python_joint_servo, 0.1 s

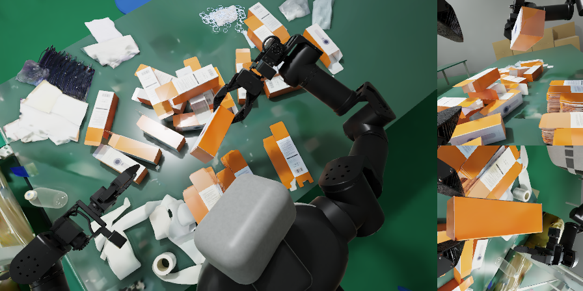R joints -31 -57 22 -97 -30 -13 89, 394 -179 302, -15 84 -51, 85 38 36, 60. L joints -16 55 -8 -99 -45 -65 -13, 416 129 281, 26 -92 -31, 15 35 -92, 92. Camera 133 29 1091, 23 -17 -96, -59 -81 0
right.servo_j([-0.533, -0.997, 0.391, -1.694, -0.521, -0.227, 1.557])
right.gripper.move(0.060)
left.servo_j([-0.275, 0.952, -0.147, -1.727, -0.784, -1.132, -0.222])
left.gripper.move(0.092)

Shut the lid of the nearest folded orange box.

right.servo_j([-0.504, -0.999, 0.371, -1.678, -0.524, -0.231, 1.544])
right.gripper.move(0.046)
